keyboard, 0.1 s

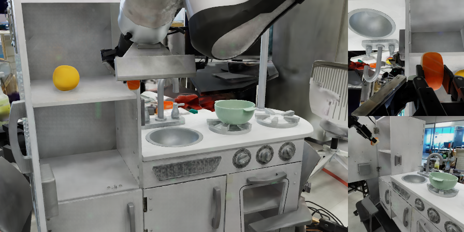R -88 153 776, -21 67 71, -96 1 -29, 28. Camera 376, 0 30 96, 100 0 0

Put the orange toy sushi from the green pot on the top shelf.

> a13 w7 q1 x28
